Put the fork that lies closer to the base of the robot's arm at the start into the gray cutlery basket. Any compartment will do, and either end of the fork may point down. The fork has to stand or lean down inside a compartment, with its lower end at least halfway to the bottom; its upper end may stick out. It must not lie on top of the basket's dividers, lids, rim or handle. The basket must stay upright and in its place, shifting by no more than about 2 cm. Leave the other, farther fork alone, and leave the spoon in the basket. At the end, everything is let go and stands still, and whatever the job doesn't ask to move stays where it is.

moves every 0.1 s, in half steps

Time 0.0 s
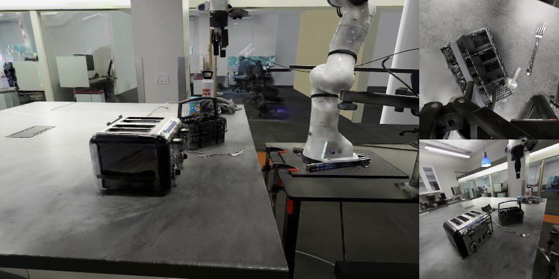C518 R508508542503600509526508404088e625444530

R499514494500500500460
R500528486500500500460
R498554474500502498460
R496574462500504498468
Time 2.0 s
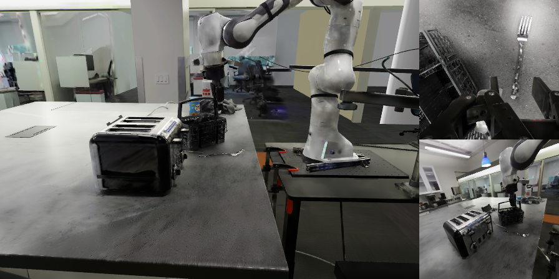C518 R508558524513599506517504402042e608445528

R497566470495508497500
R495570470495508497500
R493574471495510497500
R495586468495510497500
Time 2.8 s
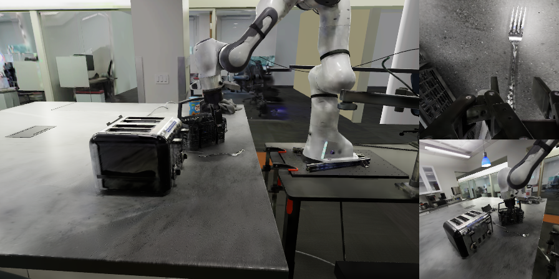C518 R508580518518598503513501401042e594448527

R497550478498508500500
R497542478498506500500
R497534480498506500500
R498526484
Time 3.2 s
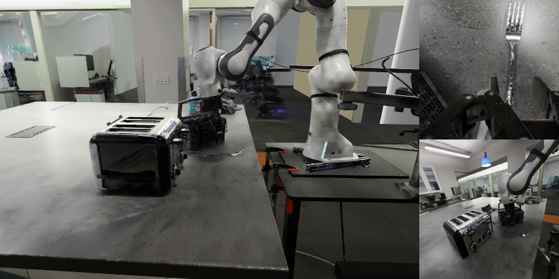C518 R508586517519598503512501401042e590449527

R496522486
R496520486
R496520486
R498520486
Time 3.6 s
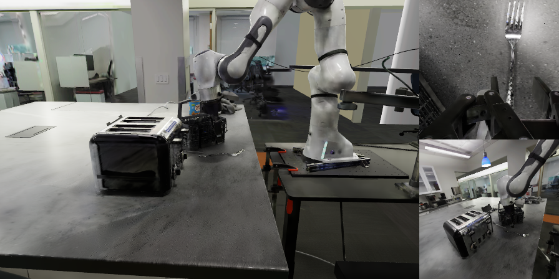C518 R507589516519598503511501401042e588450526

R498516486
R498510488
R498506488
R498502488
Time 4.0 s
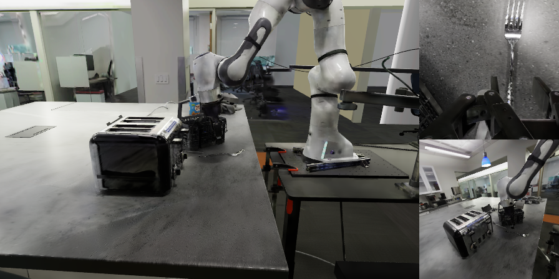C518 R507591516519598503511501401042e586451526

R498500490
R498500490
R501500494
hold
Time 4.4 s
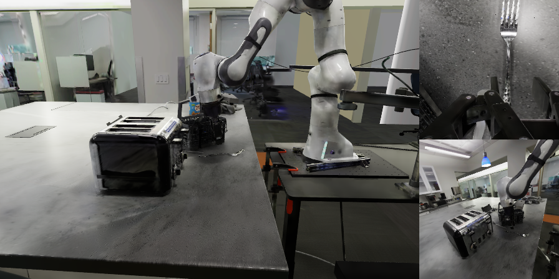C518 R507591515518598502510500400042e586451526

hold
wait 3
R498516502
R496532503
R494548503
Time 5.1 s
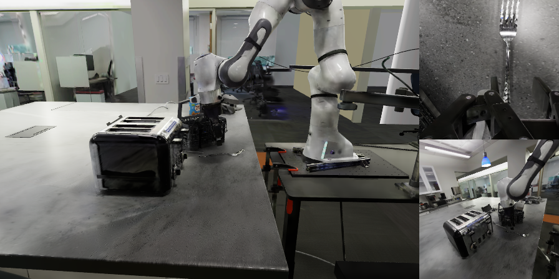C518 R507592514518598502509500400042e585451526

R492554503
R490552504
R488544504
R488536504
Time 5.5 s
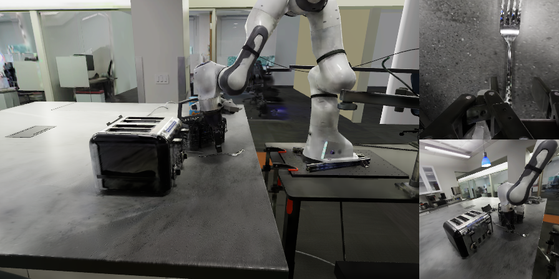C518 R507599514518598501509499400042e581453526

R487524506
R485520506
R485520506
R483520507
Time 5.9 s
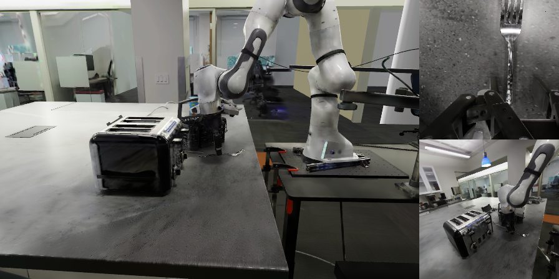C518 R507602514518598501509499400042e579455526

R483522507
R483518507
R483512507
R483508507
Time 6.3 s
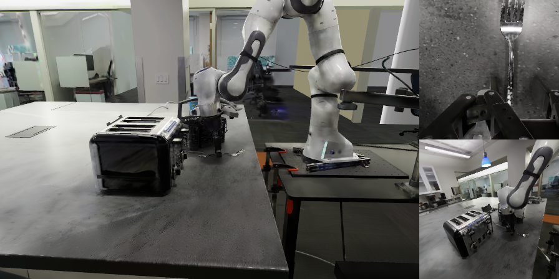C518 R507604514518598501509499400042e577456525

R483504509
R485504508
R485504508
R489504508
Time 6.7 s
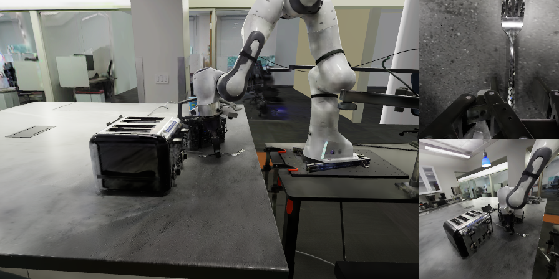C518 R506604514518598501509499400042e577456525

R493504507
R497502507
R501502504
R505502503
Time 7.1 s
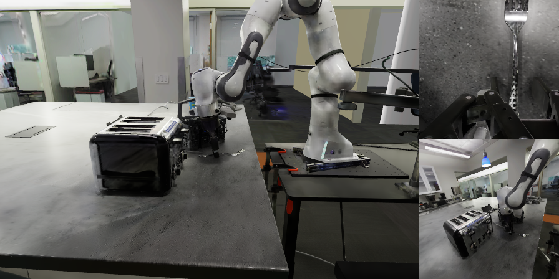C518 R504605514517598501509500400042e576456525

R506500501
R506500501
R506500501
R504500499
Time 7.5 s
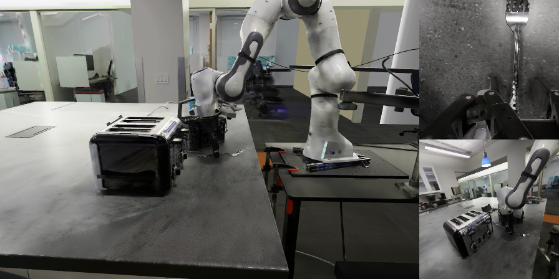C518 R505605515518598502510500400042e576457525

hold
hold
hold
hold
R502500500500500500460
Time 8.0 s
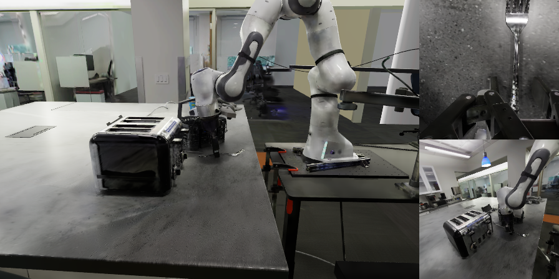C518 R505605515518598502510500400040e576457525

R502500500500500500460
R502500500498500500461
R504498497498500500471
R505496495498500500481
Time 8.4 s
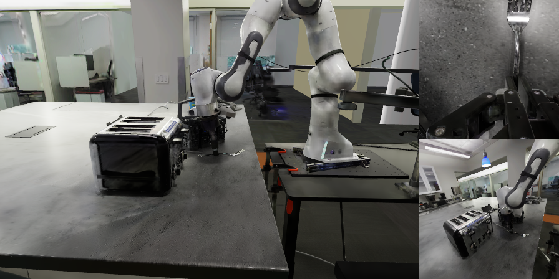C518 R505604515518598502509501400008e576456526

R505496495498500500491
R505496495498500500492
R505496495498500500492
R505496495
R505496495
R505496495
R505496495
R505486495
R506474497
R504444499497504507492
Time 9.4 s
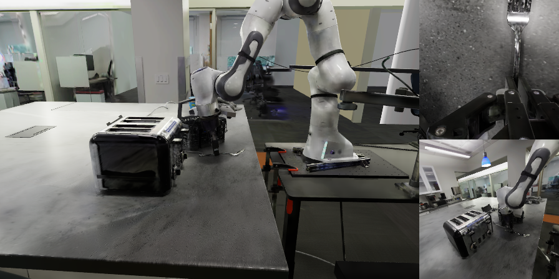C518 R505604515519598502509500400008e577456526

R500416502498508512492
R501402506498518525492
R506396511497528535492
R510402515498534541492
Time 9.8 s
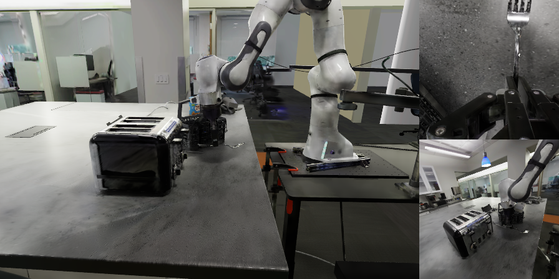C518 R504592515509600501501501400008e587451526

R511410520501536544492
R512416524503536546492
R511420529505536548492
R510420535507536547492
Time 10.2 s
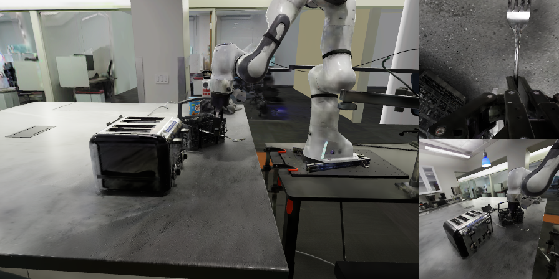C518 R505581517489599502483500401008e604446527

R510420537509536547492
R508420541511536547492
R508420541513534546492
R509422543517534546492
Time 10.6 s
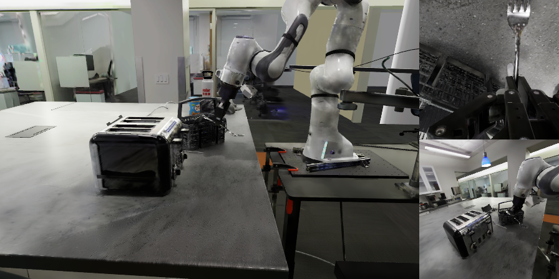C518 R506571521470595512465501406008e618444526

R507422543517534544492
R507424547519534544492
R506426550521534543492
R507428556525534543492
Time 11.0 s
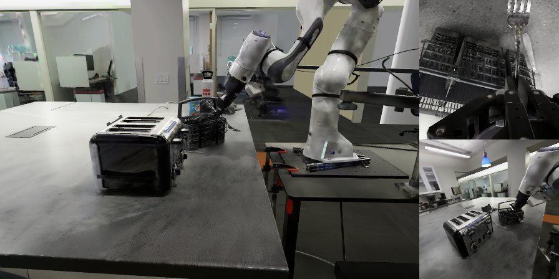C518 R507562527457586527448501415008e631446517

R507430558527534540492
R505432560529534540492
R506432562530534538492
R505436568532534537492e548552393
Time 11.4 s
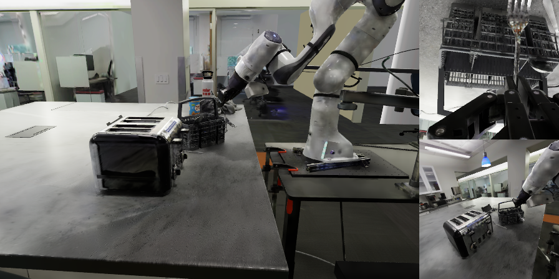C518 R508554534449573545433500426008e640451503

R505438572536534535492e534556395
R501442573538534533492
R499444573537534531492
R495446574539532528492
